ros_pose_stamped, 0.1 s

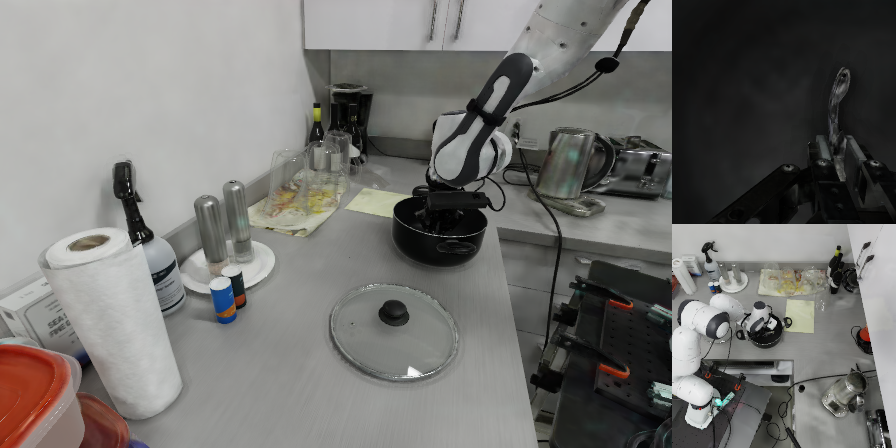R 531 -131 26, -1 -3 -100, 79 62 -2, 15. Camera 255 647 491, 56 -68 -47, -77 -64 1
pose: {position: {x: 0.5314, y: -0.1311, z: 0.0259}, orientation: {x: 0.438, y: 0.899, z: -0.014, w: 0.001}}
gripper: {position: 0.0147}

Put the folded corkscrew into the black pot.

pose: {position: {x: 0.5335, y: -0.1282, z: 0.0176}, orientation: {x: 0.437, y: 0.899, z: 0.001, w: -0.002}}
gripper: {position: 0.0000}
